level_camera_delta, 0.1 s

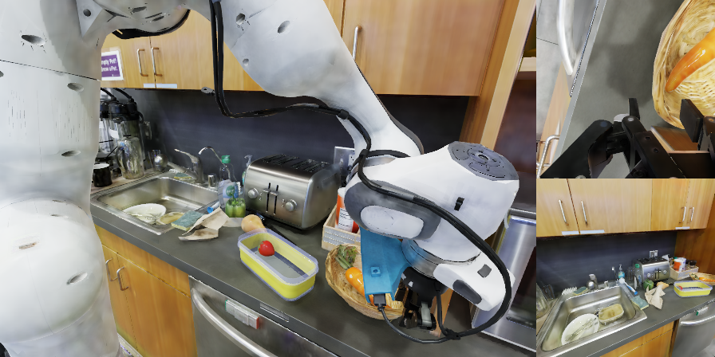R 259 396 386, 8 95 31, 21 -32 92, 44. Camera 483, 0 33 94, 100 -1 0

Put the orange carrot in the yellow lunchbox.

R482470519495524506501
